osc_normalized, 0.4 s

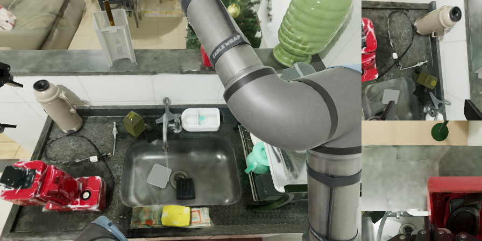R 757 -140 418, 0 0 -100, 2 -100 0, 4. L 367 323 536, 46 -1 -89, 88 -11 45, 87. Camera 83 -30 901, 55 -2 -84, -3 -100 1

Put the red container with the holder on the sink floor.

[-0.003, 0.002, 0.005, 0.000, 0.000, 0.000, 0.99, 0.000, 0.000, 0.000, 0.000, 0.000, 0.000, -0.99]
